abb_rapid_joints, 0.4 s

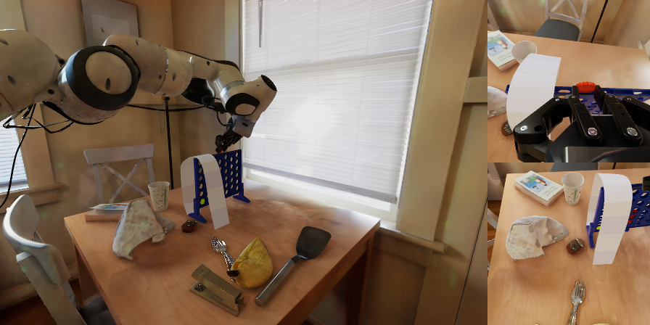R joints 11 59 -16 -44 59 98 77, 792 231 267, 1 71 -70, 100 5 6, 30. Camera 174 -503 434, 70 68 -23, 70 -71 0
MoveAbsJ [10.7,58.8,-16.2,-43.9,59.3,98.0,76.7], vmax, fine, tool0;
g_MoveTo 30.1;

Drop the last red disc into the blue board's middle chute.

MoveAbsJ [10.9,58.5,-16.2,-44.8,59.4,99.0,75.6], vmax, fine, tool0;
g_MoveTo 0.3;
